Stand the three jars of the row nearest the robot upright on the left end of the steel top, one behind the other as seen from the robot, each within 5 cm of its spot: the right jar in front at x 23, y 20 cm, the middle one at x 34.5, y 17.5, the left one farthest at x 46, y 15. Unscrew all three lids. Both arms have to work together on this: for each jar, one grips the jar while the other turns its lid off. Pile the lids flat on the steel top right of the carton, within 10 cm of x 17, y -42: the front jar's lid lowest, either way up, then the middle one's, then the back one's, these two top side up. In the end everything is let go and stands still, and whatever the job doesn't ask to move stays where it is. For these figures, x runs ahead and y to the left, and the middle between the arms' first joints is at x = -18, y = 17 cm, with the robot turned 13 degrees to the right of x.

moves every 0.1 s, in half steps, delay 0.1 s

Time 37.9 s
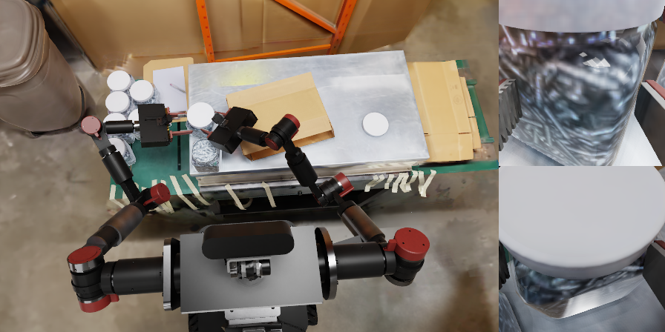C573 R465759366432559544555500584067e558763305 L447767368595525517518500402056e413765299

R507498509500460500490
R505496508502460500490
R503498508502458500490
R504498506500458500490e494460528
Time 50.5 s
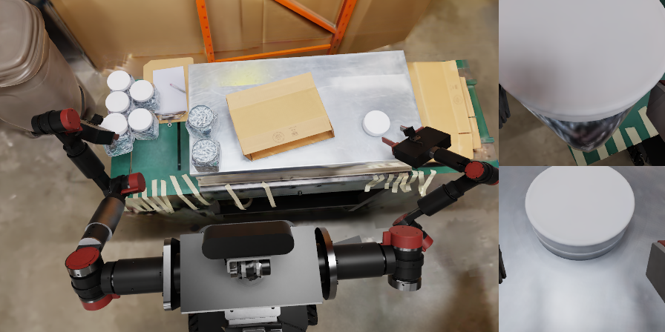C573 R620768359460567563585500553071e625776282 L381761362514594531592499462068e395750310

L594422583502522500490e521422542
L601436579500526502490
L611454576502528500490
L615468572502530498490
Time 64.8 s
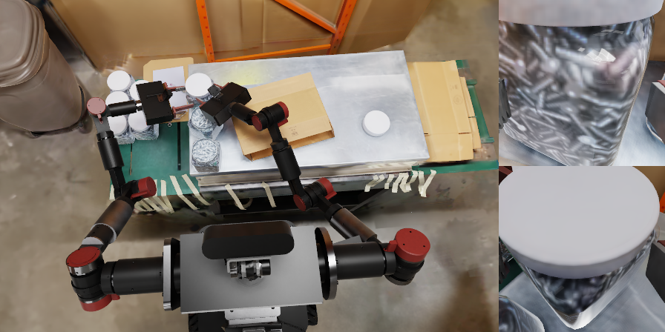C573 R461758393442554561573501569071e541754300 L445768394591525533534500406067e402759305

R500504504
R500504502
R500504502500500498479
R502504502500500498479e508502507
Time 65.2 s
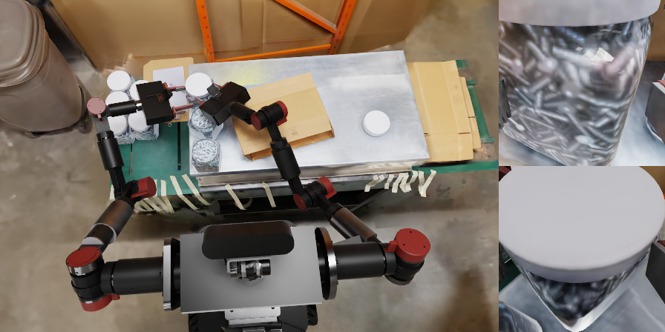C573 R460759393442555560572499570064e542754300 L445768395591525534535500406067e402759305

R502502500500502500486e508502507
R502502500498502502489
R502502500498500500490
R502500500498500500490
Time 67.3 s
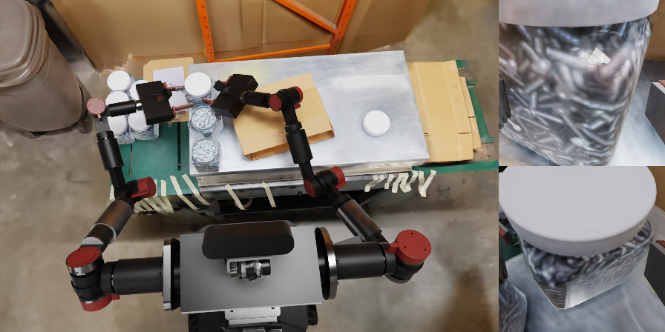C573 R464758394429556543552499586069e549751309 L445768395591525534535500406067e401759305

R496508506
R498504504
hold
hold
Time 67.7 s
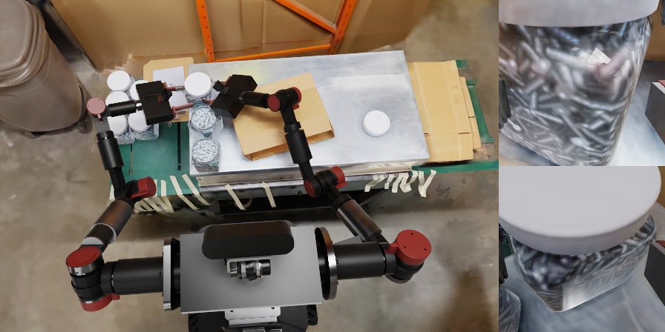C573 R464760395430557543552499585069e549751309 L445768395591525534535500406067e401759305

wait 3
R498492500
R494486498
R494490500
R494496504
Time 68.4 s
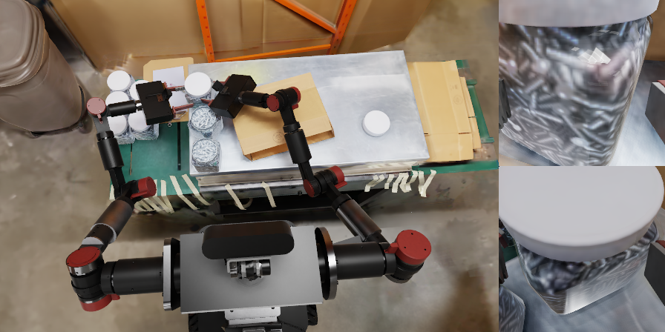C573 R463759394430556543552499585069e549751309 L445768395591525534535500406067e401759305

R496500502
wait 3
R500498502
R498496504
R496496506
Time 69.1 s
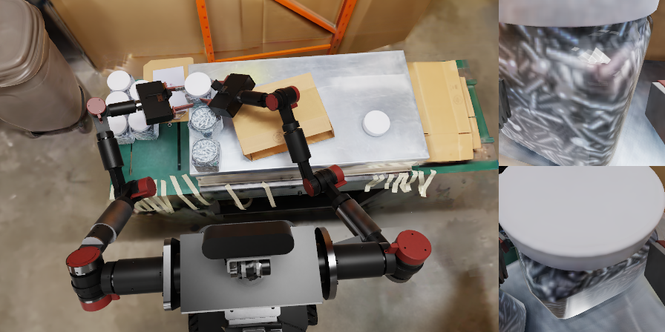C573 R462758395430557543552499585069e548750310 L445768395591525534535500406067e401759305

R494498506
R496500504
R496500502
R498500502500500500481
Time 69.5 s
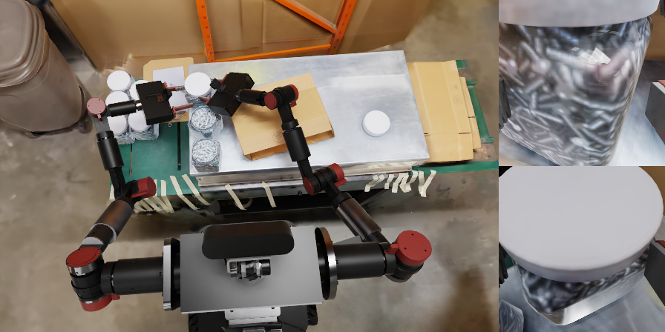C573 R461758396430557543552500585069e548749311 L445768395591525534535500406067e401759305

R500498502500500500481
R500498500500500500482
R500500500500500500482
R500500500500500500482
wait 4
L500500500500500500489
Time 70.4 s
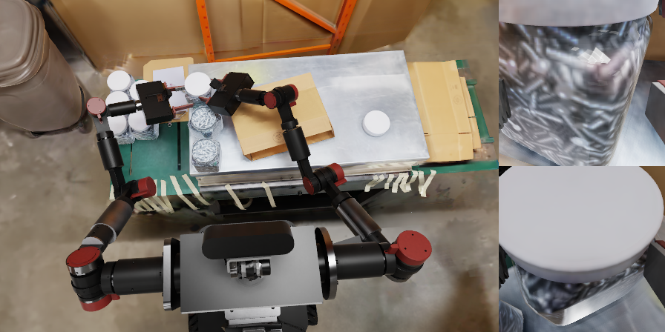C573 R461758396430557543552500585068e548748311 L445768395591525534535500406067e401759305

L500500500500500500489
L500500500500500500493
hold
hold
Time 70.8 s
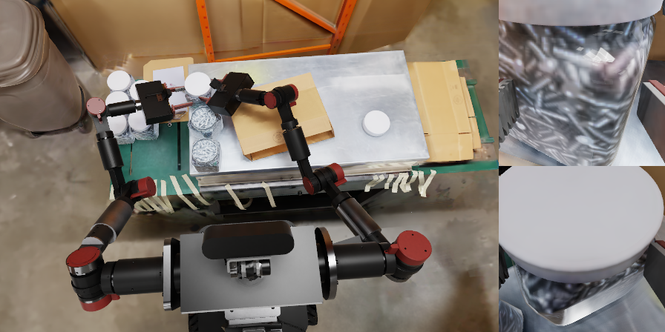C573 R461758396430557543552500585068e548748311 L444767395591525534535500407058e401759305

hold
R500498502500496502490
R502500504500492502490
R504500504500486500490
R504498504500482500490
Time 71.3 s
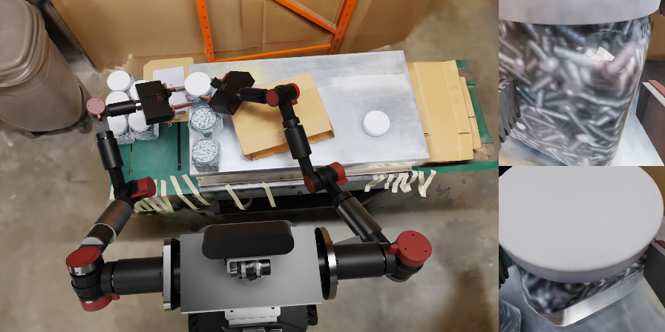C573 R462758397427556539547500588068e549746313 L444767395591525534535500406058e401759305

R502500506500480500490
R502500506500480500490
R502498504500486500490
R502498504498490500490
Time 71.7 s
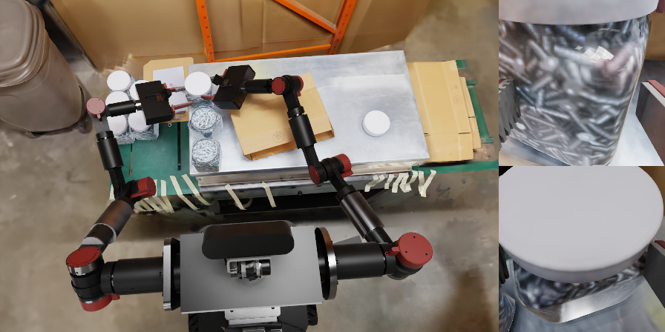C573 R462758398423556530536500593068e551741317 L444767395591525534535500406058e401759305

L502500498500502500509
L500500498500500500509
hold
hold
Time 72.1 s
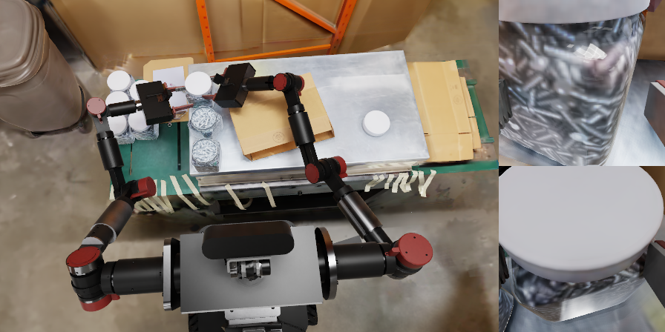C573 R462758398422556527532500595068e549738316 L445768395591525534535500406066e401759305

Re508504505
Re510506505
R498500498500500500514e508504505
Re506504502
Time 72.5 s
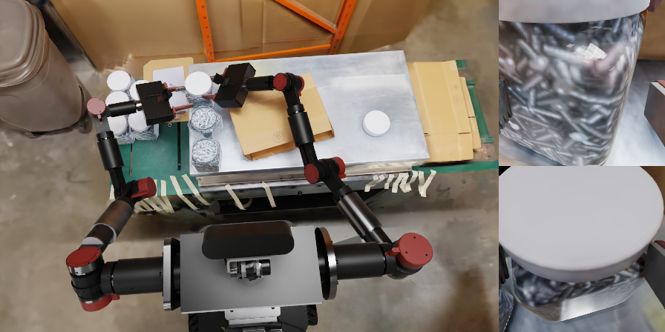C573 R462758398422556527533500595069e548738316 L445768395591525534535500406066e402760305

hold
hold
hold
hold
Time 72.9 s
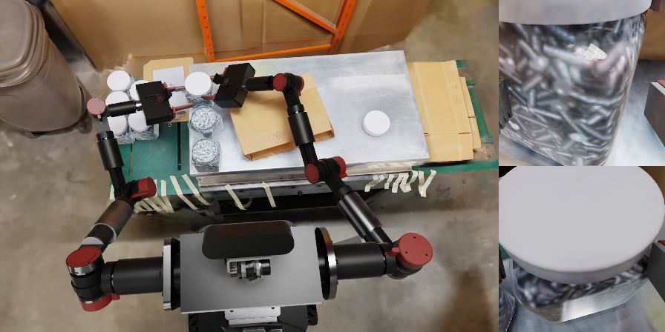C573 R462758398422556527533500595071e549738316 L445768395591525534535500406066e402760305

R506492498
R514484495
R515478491500508500500
R511474489500518500500
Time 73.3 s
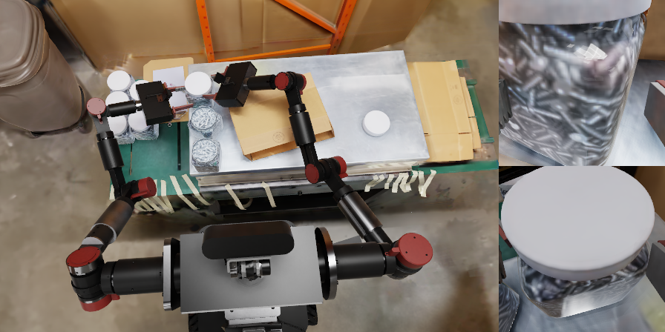C573 R464753397422556529535499594071e547741314 L445768395591525534535500406066e402760304

R499490484500532500500
R491502483500544500500
R487502483500548500500
R485506483500548498500
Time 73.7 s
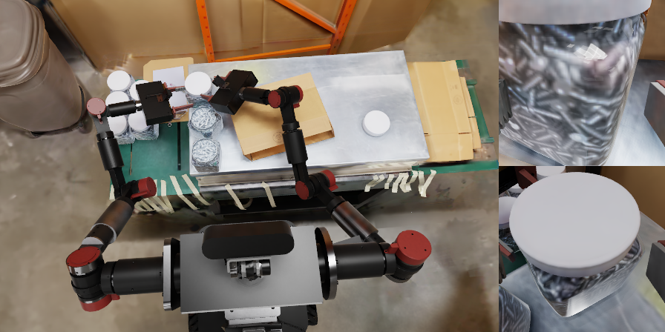C573 R463753394435556551562501579071e541748304 L445768395591525534535500406066e402760304

R485504487502534498500
R489500491502522500500e493510485
R494508498500512500500e510510505
R496516504
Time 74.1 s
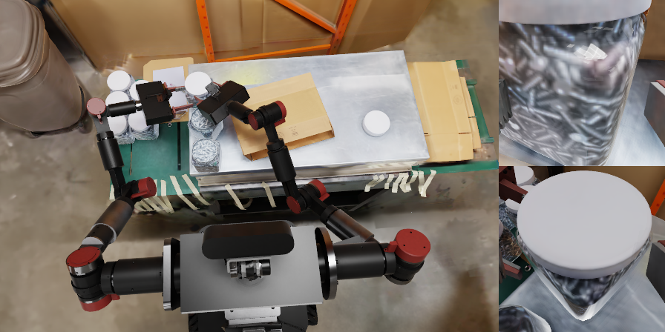C573 R461753392445556562575500566071e536750297 L445768395591525534535500406066e402760304

R496516506
R496510504
R498504502
Re509504509
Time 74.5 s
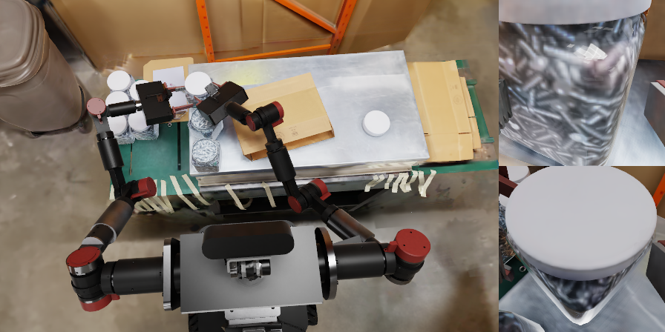C573 R460756393446556563576499566071e537751298 L445768395591525534535500406066e402760304

Re509504509
hold
hold
hold
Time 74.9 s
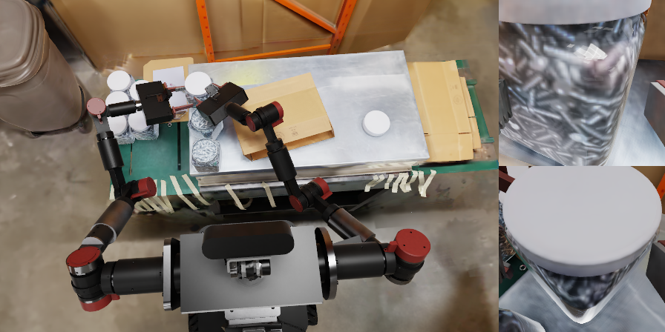C573 R460757393446556563576500565071e538752298 L445768395591525534535500406066e402760304

R502506502
R502512506
R499510508
R496504506
R496500504
R498498504e511500515
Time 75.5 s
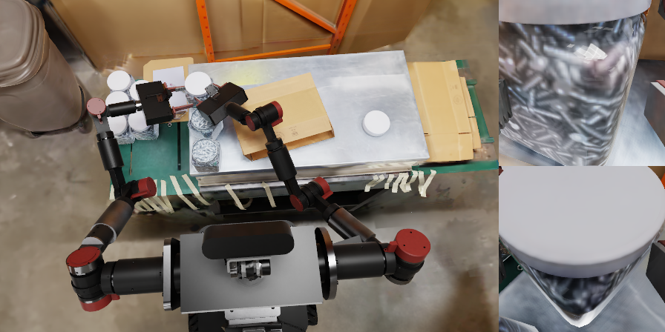C573 R460759394446557562576500565071e539752299 L445768395591525534535500406066e402760304

R498498502500500500479e511502513
R502500502500500500479
R500500500500500500482
R500500500500500500482
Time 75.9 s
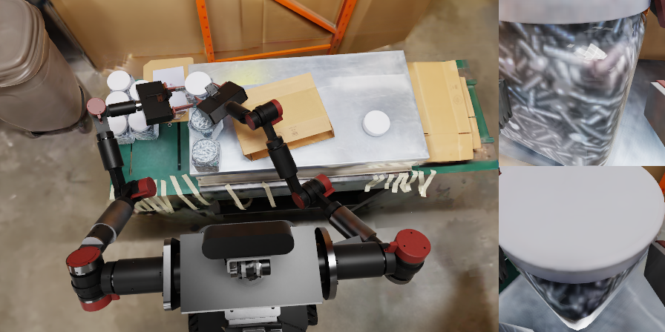C573 R460759394446557562576500565069e540752301 L445768395591525534535500406066e401759305

R500500500500500500482
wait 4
L502500500500502500490
L500500500500502500490
L500500500500500500494
hold
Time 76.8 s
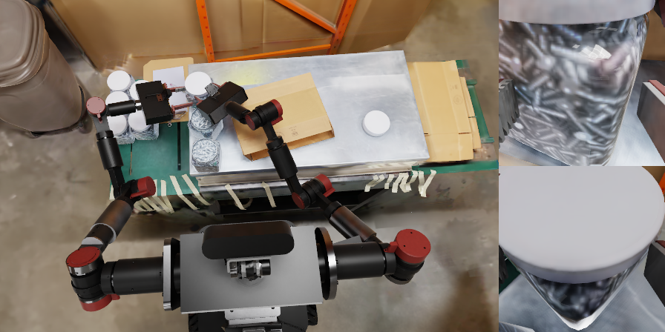C573 R460759394446557562576500565069e540752301 L444768395591525534535500406058e401759305

hold
hold
R500500502500496500490
R502500502500492500490
R504500504500484500490
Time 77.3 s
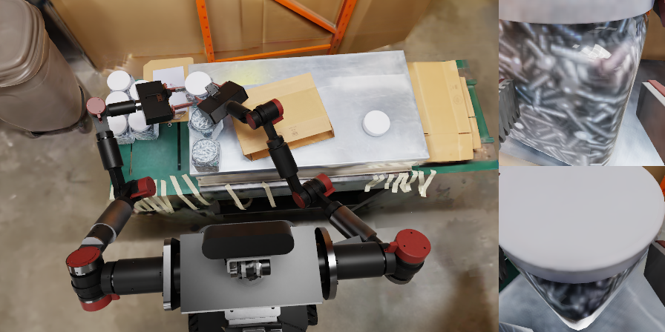C573 R460759395445557561574500567069e541751302 L444768395591525534535500406058e401759305

R506500504500476500490
R506500506500472500490
R505500508500468500490
R507500511500466502490
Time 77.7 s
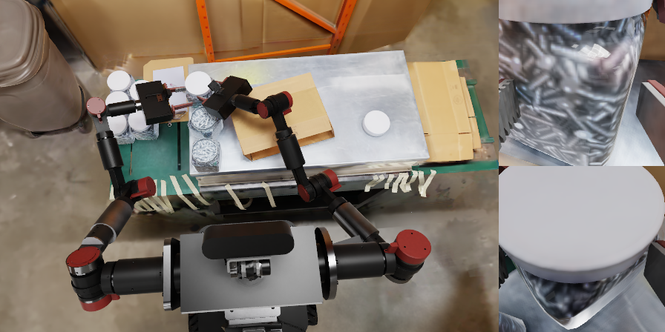C573 R461759396433557548558499581069e546749308 L444768395591525534535500406058e401759305

R507500511498466502490
R507500509498472500490
R505498508500476500490
R502498506500482500490
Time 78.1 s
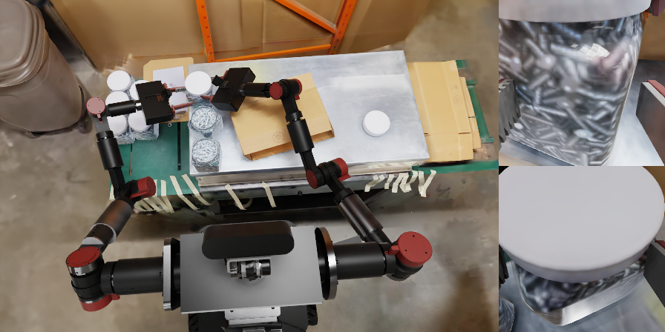C573 R462759398424556532538500592068e550743315 L444768395591525534535500406058e401759305

R502498504500488500490
R502496502500494500490
R500496500
R498490498
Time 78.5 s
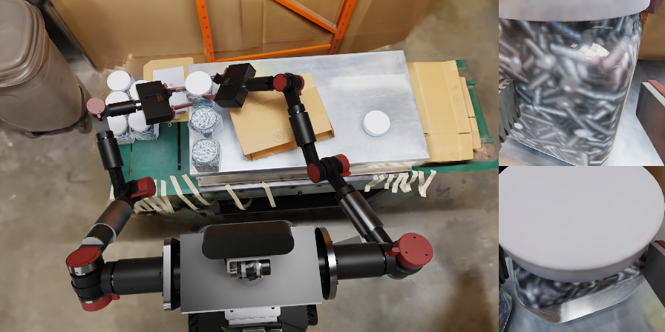C573 R462759398422557528533500594068e550739317 L445768395591525534535500406058e401759305

R500488500
R498490500
R498494500
R498496500
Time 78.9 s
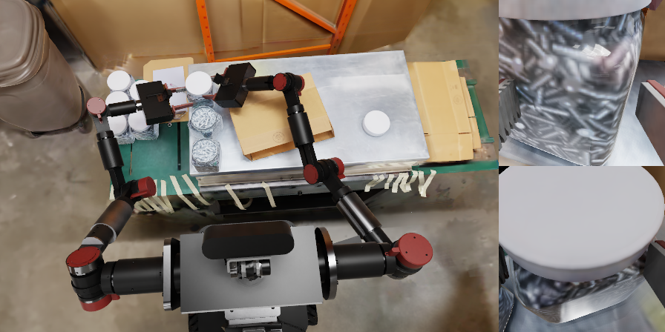C573 R463758398423557527533499594068e547738316 L445768395591525533534500406057e401759305

R498496500
R498496502
R498496502
Re508504505
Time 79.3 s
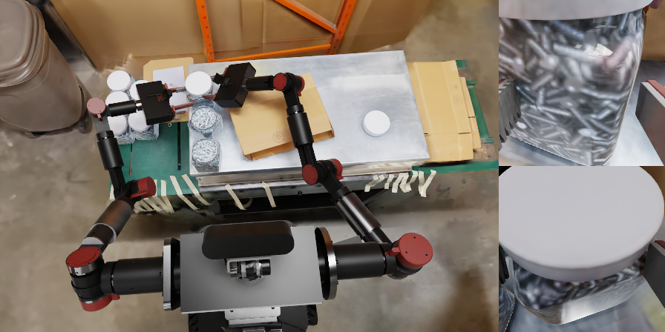C573 R463758398423557527533499594068e547737315 L445768395591525533534500406057e401759305

Re508504505
R500504500
R500510500
R500512500
R500512500
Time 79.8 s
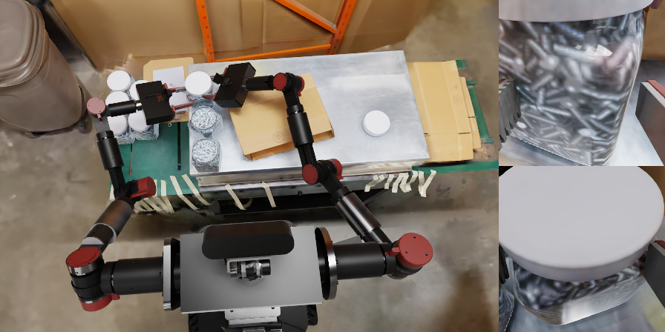C573 R462758398422557527533500594068e547737315 L445768395591525534535500406057e401759305

R500508500 L500500500500500500509
L500500500500500500509
hold
hold
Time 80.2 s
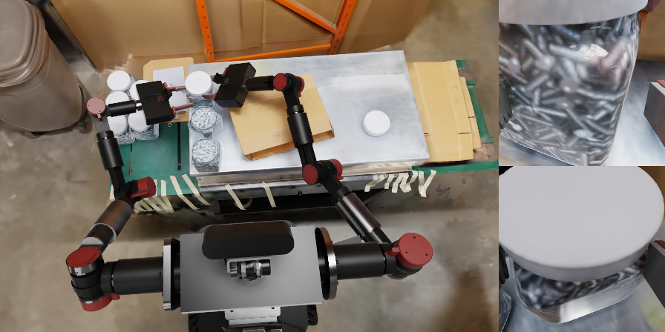C573 R462758398422556528533499594068e547738315 L445768395591525533535500406066e401759305

hold
hold
R500500500500500500514
hold
hold
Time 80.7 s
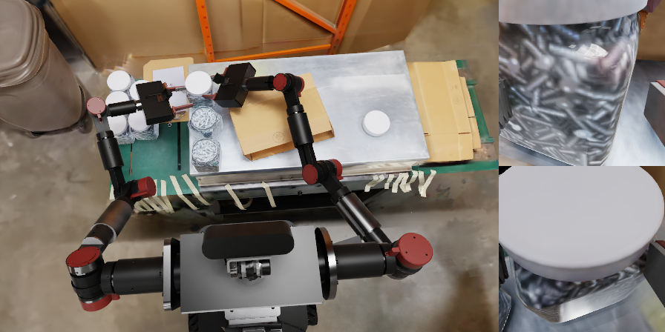C573 R462758398422557528533500594071e547738315 L445768395591525533535500406066e401759305

hold
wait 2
R506492498
R514484495
R515478491502510500500
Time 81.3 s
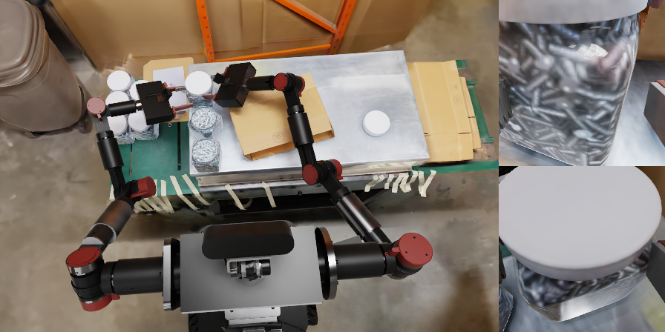C573 R464756398422556528533499594071e545739313 L445768395591525533535500406066e401759305

R511474487500518500500
R497488482500532500500
R489500483502544500500
R485502483502546500500e466542436
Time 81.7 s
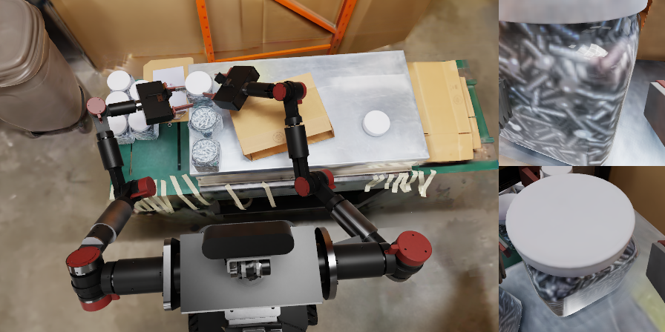C573 R464753395431556546555499584071e540745305 L445768395591525533535500406066e401759305

R483508481500546500500e476532446
R487504487500534500500
R489502491500522500500
R492508497500512498500
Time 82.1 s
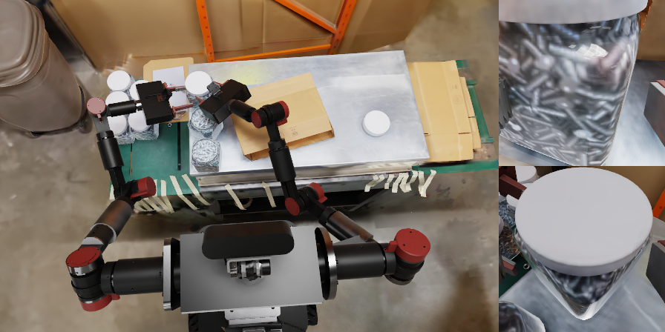C573 R461754393444556561574500567071e535750295 L445768395591525533535500406066e401759305

R496516502e517512513
R498514504e525516522
R499512508
R498506504
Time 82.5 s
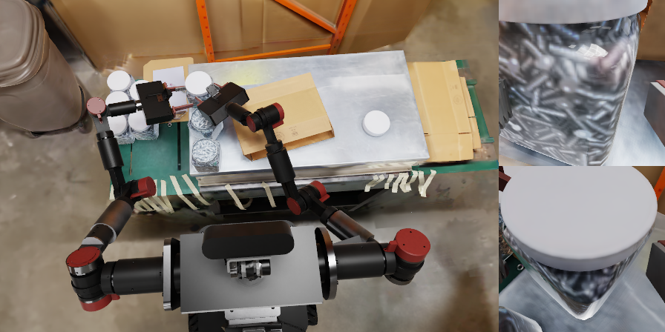C573 R461758394447557563576499565071e536751296 L445768395591525533535500406066e401759305

hold
hold
hold
R498502500
R496504502
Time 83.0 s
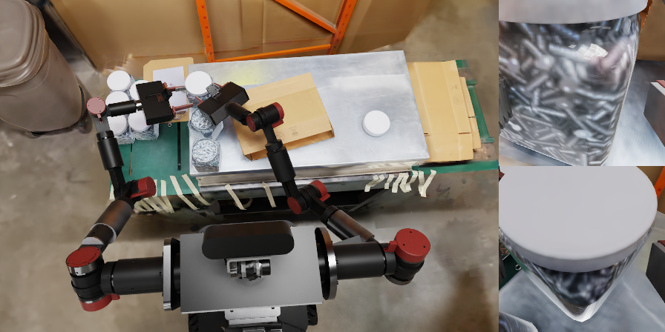C573 R461758394447556563576499565071e536751297 L445768395591525533535500406066e401759305

R494502504
R494500506
R496500506e515502517
R496500504e517504517
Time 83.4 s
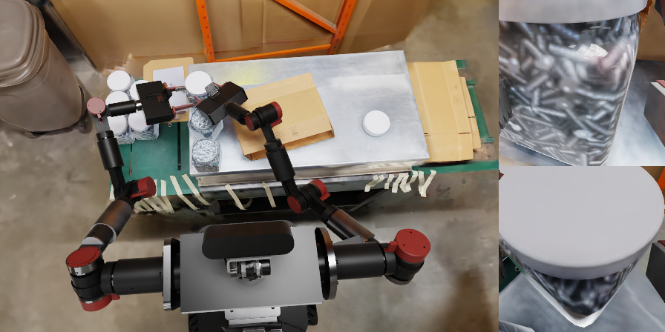C573 R460758395447556563577500564071e537751298 L445768395591525533535500406066e401759305

R500500504502498500479
R500500500502498500479
R500500500500500500481
R498500500500500500481
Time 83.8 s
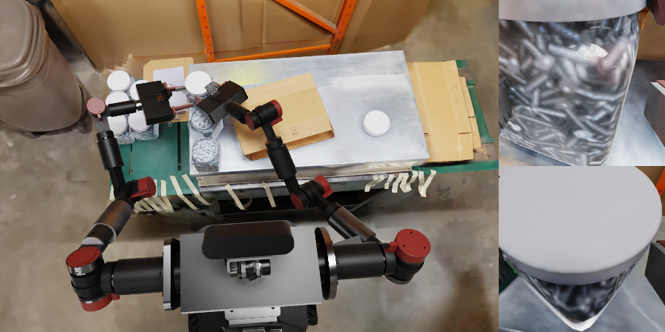C573 R460758395447556564576499565070e539751300 L445768395591525534535500406066e401759305

R498500500500500500481
hold
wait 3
L500500500500500500490
L500500500500500500490
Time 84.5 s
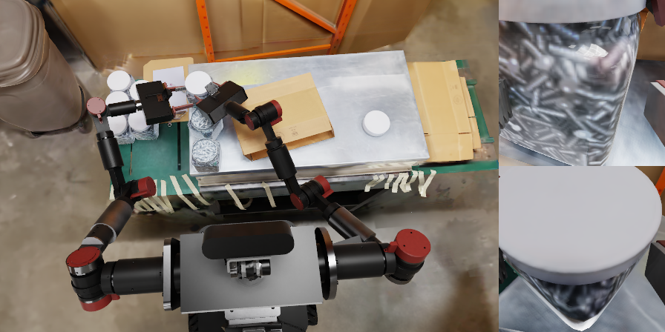C573 R460758395447556564576499564066e539751300 L444768395591525534535500406062e401759305

R500500500500500500484 L502500498500500500494
R500500500500500500486 L502500498
R500500500500500500486
R500500500500500500486
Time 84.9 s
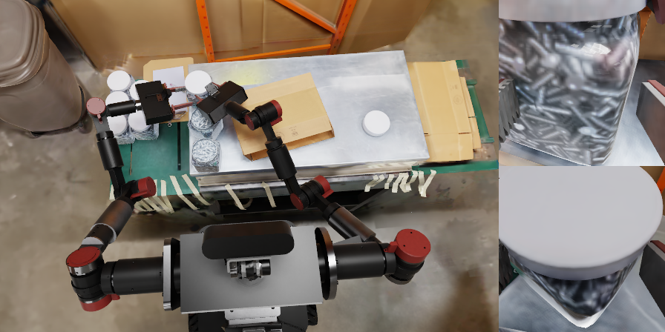C573 R460758395447556564576499564064e539751300 L444768395591525534536500407058e401759305

R500500500500496500490
R500500502500492500490
R502500502500488500490
R504500502500482500490
R504500504500480500490
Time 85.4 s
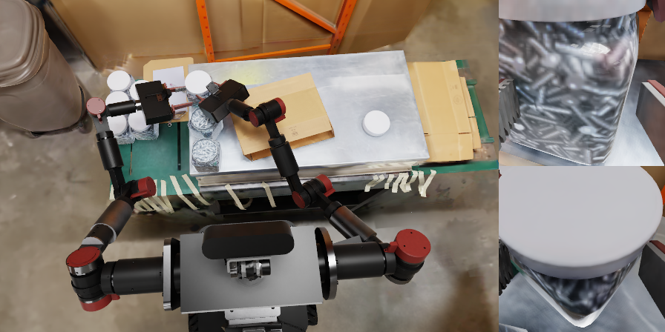C573 R460758396443556560572499570063e540751302 L444768395591525534535500407058e401759305

R504500504500482500490
R502500504500486500490
R500502502500490500490
R500498500
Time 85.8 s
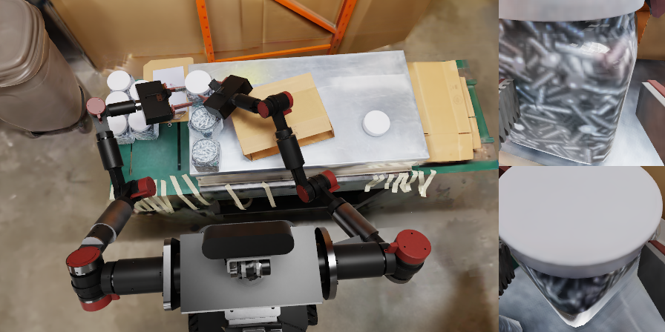C573 R461758396436556552563499578062e543750305 L444768395591525534536500407058e401759305

R500494500
R498490500
R498486500
R498490500
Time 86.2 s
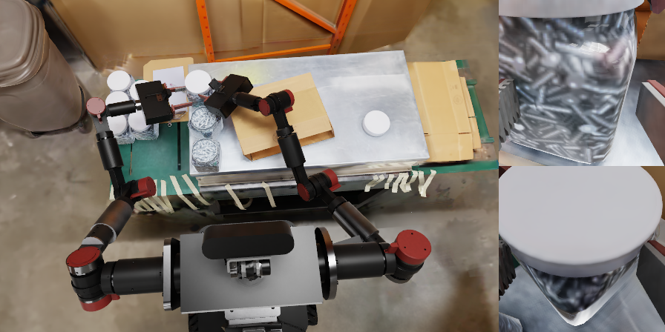C573 R461757397435556551562499579061e544749306 L444768395591525534536500407058e401759305

R498496498
hold
hold
hold
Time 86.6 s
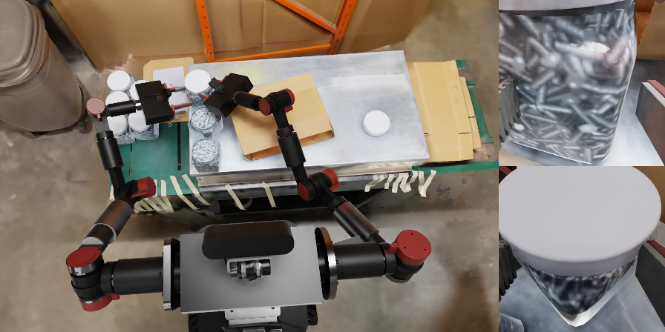C573 R461757396435557551562499579060e544749306 L444768395591525534536500407058e401759305

hold
R498504500
R498510500
R498510500
R498510498
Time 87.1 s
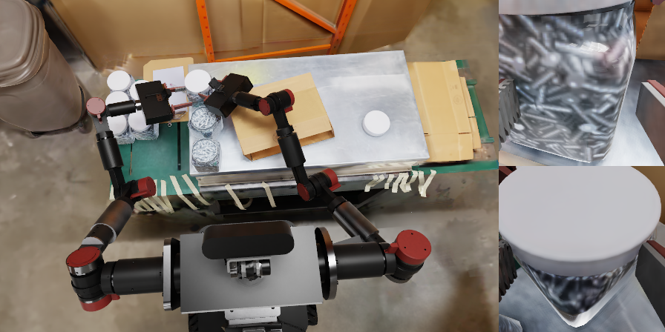C573 R461757397435556552562499579060e544749306 L444768395591525534536500407058e401759305

R498506498 L502500498500502500509
L502500498500502500509
hold
hold
